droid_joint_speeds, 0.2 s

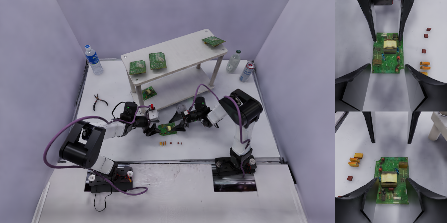R joints 29 110 32 48 -64 -28, 230 -11 41, -11 97 -22, 99 11 0, 44. L joints -28 85 28 16 51 33, 221 61 68, 8 -91 -42, -100 -10 1, 53. Camera -204 70 941, 50 -7 -86, -10 -99 1

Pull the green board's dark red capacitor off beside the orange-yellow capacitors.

[-0.10, 0.10, -0.06, 0.21, -0.12, 0.05, 0.50, -0.27, 0.27, 0.06, 0.52, -0.28, -0.32, 0.39]
